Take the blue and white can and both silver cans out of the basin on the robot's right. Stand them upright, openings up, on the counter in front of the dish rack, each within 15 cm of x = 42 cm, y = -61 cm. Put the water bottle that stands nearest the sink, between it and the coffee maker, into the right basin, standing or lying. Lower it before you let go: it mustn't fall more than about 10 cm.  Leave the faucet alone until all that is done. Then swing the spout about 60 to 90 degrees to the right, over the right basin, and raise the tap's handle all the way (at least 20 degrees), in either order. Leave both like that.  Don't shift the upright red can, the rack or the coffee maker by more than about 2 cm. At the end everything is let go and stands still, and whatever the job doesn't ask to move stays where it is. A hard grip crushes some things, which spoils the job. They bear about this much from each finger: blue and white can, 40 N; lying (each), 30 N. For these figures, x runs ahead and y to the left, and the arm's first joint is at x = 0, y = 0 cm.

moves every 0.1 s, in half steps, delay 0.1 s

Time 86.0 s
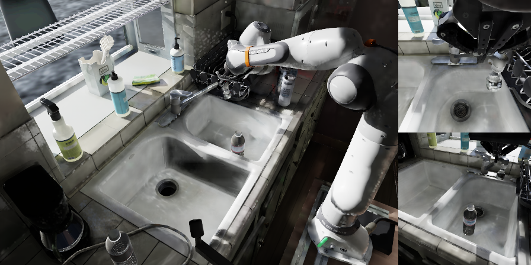C543 R519679524461589525447500415000e605594409

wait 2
R500496482498502500500
R496492466498504499500
R492492436490518494500
R492490411483530488500
R489496406487542491500
R488500412494550493500
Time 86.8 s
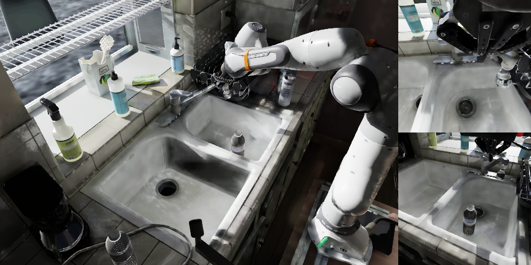C543 R517679517465591524440498420000e606594408

R485512430509548504500
R480520443524544513500
R470524456532530519500
R466528461534518522500
R461528468531506523500
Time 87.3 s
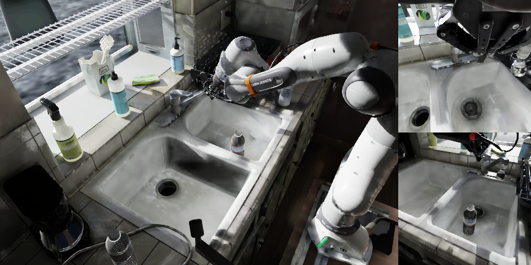C543 R510681507470587540422502438000e608593403

R457528476526498522500
R451528483520494522500
R442530492517492518500
R433532504512492516500
R423532515510490514500
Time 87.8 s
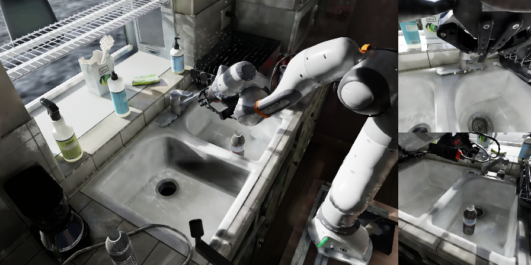C543 R501686503460575552423502437000e606593405

R428522524507492511500
R435516529504496509500
R450510525502498508500
R464504519501498506500
R469480518
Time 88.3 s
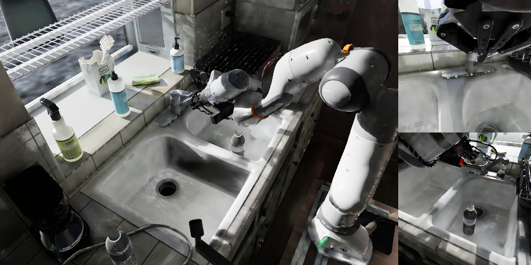C543 R492690506455572553424501435000e598596411

R470456520
R467440525
R468436529
R472442528
R470444530
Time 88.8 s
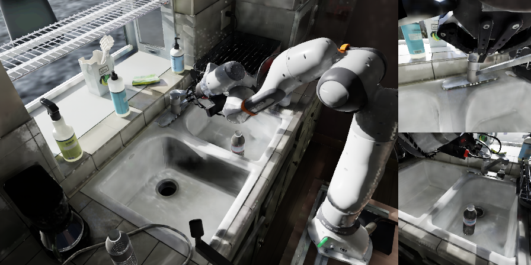C543 R487683511453571553424499435000e597597412

R469444532
R466448537
R461452541
R458458546
R466470537
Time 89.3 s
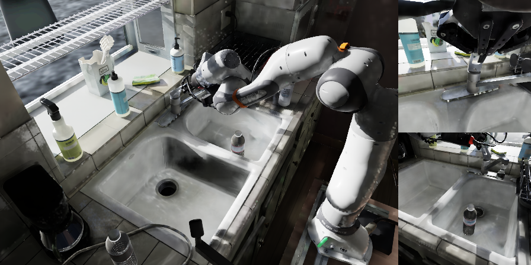C543 R483675515454571553425499434000e596597412

R474482527
R482490517
R485488514
R496492501
R508496490
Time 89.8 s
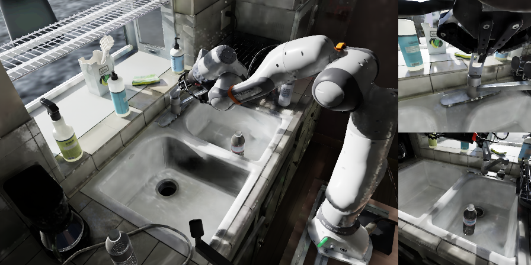C543 R481674517454572552425500434000e595598414

R527492467500498498540
R546488445497498497540
R563474429492498492540
R576464415486500487540
R583454409484500483540
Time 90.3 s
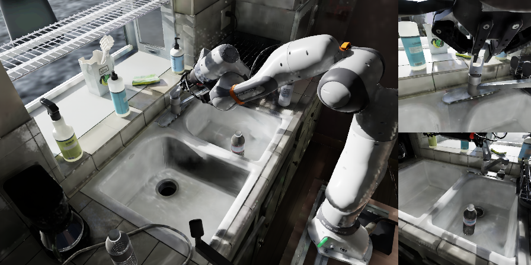C543 R483672515454572551425499434019e596597412

R585452409484500483540
R583456411484498483540
R580462414485498483540
R565474428488498486532
R553482439489500488523
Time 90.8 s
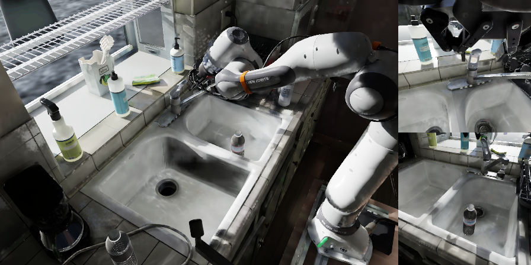C543 R494662503461581544425499434064e607592400

R540496453492500492514
R530502464494500493505
R522508474
R517510479
R514510480
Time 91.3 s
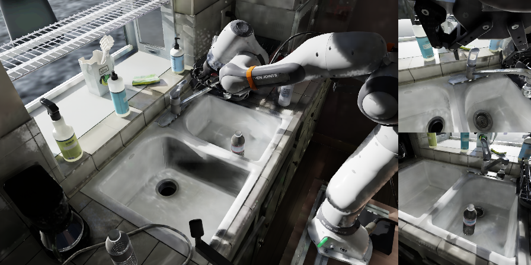C543 R499658497464584541425500434087e612591395

R514510482
R514510482
R513506484
R509504487
R506500492
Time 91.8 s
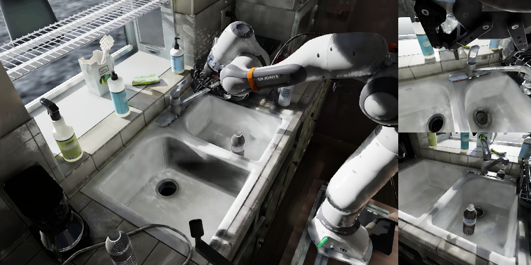C543 R501660495465585540425500434087e613591394

R503500497
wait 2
R497500503
R497500503
R497500503
R497500503
R497500503
R497500503
R497500503
R497500503
R497500503
R497500503
R497500503
R497500503
R497500503
R497498503
R497498503
hold
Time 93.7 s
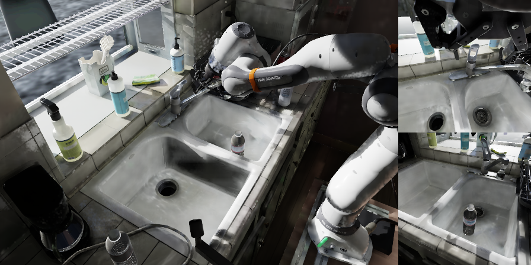C543 R501660494466585540425500434087e614591393

hold
hold
hold
hold
hold
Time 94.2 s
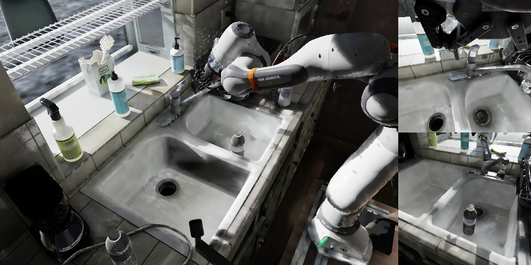C543 R501660494465585540425500434087e613591393

hold
hold
hold
hold
hold
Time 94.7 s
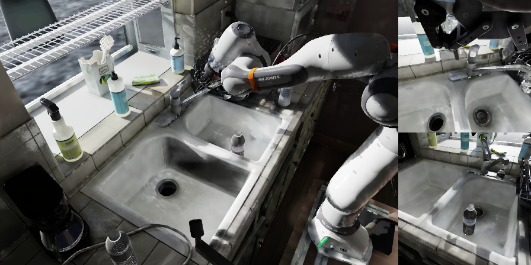C543 R501660494465585540425500434087e613591393

hold
hold
hold
hold
hold
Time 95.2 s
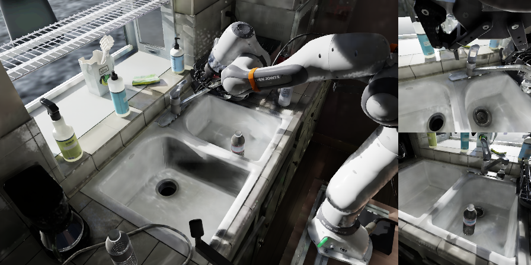C543 R501660494465585540425500434087e613591393

done
